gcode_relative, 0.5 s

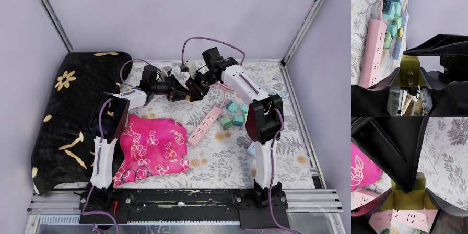R 423 -49 137, 13 65 -75, 92 -37 -16, 41. L 435 -27 134, 18 -95 -25, 9 -24 97, 27. Camera -178 19 964, 51 1 -86, 0 -100 -1

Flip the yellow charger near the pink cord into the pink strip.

T1 G91 G1 X0.0 Y0.0 Z0.0 A-0.1 B0.0 C-0.1 S58.6
T2 G91 G1 X0.4 Y-0.1 Z-0.1 A0.1 B-0.3 C0.0 S12.6
